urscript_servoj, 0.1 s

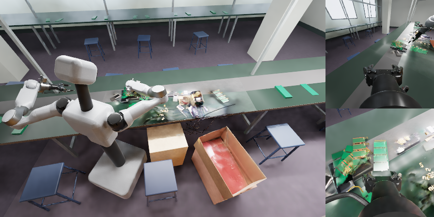R joints -144 -57 102 104 155 -10 68, 526 -74 48, 39 -2 -92, -5 -100 0, 88. L joints 135 -38 -112 -94 -50 18 70, 298 568 188, 72 -40 -57, -49 -87 -1, 88. Camera -377 -656 1115, 61 23 -76, 35 -94 0
servoj([-2.5056, -0.9912, 1.7731, 1.8140, 2.7086, -0.1802, 1.1951]) # right
rq_move(0) # right
servoj([2.3632, -0.6635, -1.9505, -1.6321, -0.8659, 0.3149, 1.2146]) # left
rq_move(0) # left

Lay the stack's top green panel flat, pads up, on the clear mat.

servoj([-2.5103, -0.9945, 1.7709, 1.8104, 2.7064, -0.1774, 1.1935]) # right
